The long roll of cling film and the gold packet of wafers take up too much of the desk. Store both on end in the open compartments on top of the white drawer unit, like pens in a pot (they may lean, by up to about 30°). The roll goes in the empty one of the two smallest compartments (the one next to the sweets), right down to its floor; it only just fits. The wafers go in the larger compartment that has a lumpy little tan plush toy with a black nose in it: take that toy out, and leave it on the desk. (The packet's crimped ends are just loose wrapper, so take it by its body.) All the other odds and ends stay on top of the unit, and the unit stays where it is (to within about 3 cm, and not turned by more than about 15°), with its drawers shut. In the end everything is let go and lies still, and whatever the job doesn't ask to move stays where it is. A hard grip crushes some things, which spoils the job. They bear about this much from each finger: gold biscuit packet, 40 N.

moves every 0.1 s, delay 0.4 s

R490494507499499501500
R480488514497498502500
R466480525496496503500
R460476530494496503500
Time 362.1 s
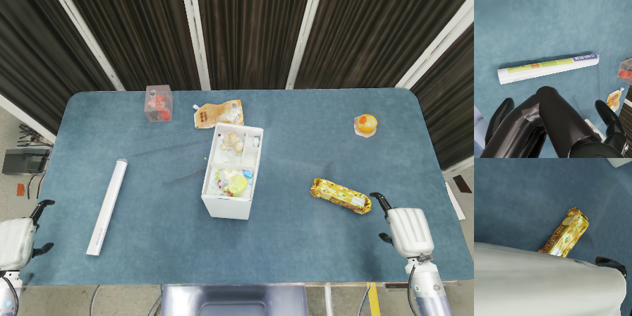C566 R594673285470589534471457586099e616601208 L386667278524588541509456589098e380595200

R453472533494495503500
R453472533494495503500
R453472533493495504460
R453472533493495504460
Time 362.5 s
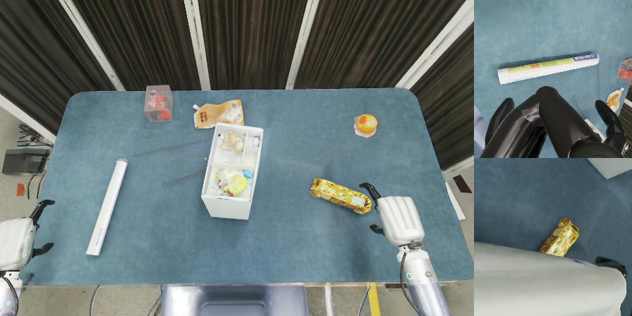C566 R584668291466590529470461587099e615595213 L386667278524588541509456589098e380595200

R452472533494495503479
R451472533494494503500
R450472532493494504500
R450472532494495504500
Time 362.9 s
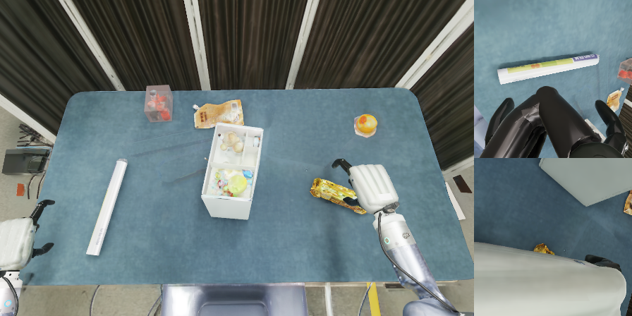C566 R566657304460590518466467588067e610583225 L386667278524588541509456589098e380595200

R446478528494495504500
R442483524494495503500
R437491517494495503500
R434497513494495504500
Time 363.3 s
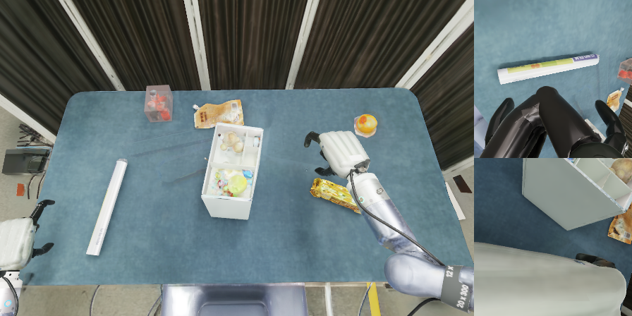C566 R547647317455589507461474588055e600572236 L386667278524588541509456589098e380595200

R442502508495496503500
R450502506496497502500
R466503503497498501500
R478502501
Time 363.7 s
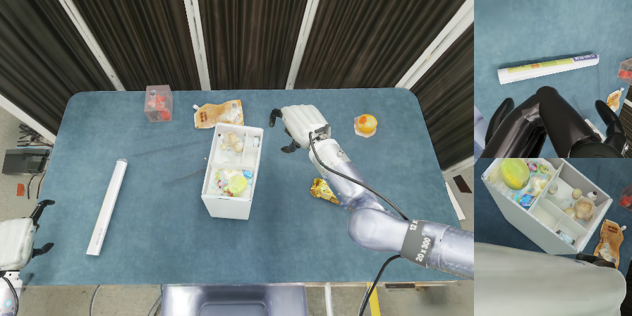C566 R524640326452587497457479588055e586566246 L386667278524588541509456589098e380595200

R492502500
R497501500
hold
hold
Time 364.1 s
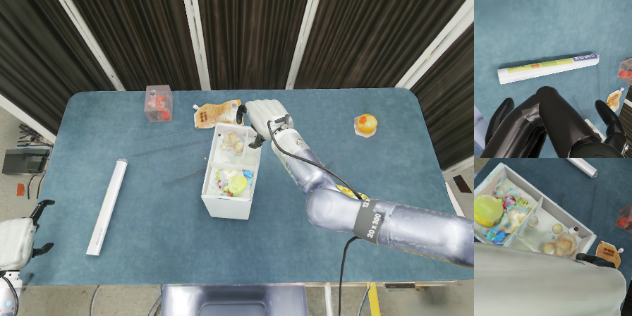C566 R507641329450586491454482587055e575566253 L386667278524588541509456589098e380595200

R497502500500501496500
R494503500501502492500
R486503500502503488500
R484505501502504484500
R482505500502505483500
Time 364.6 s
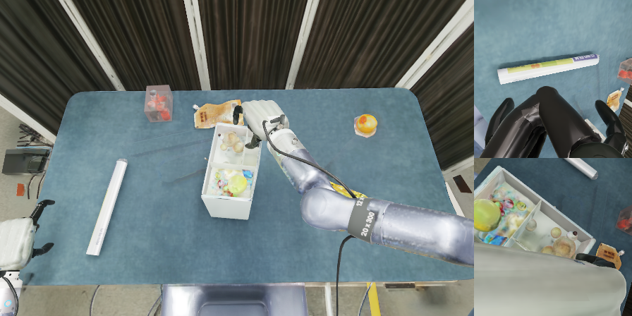C566 R506642329451587491454483587055e571565254 L386667278524588541509456589098e380595200

R482505499502505484500
R484510499502504486500
R486515499502504487500
R492520497501503492500
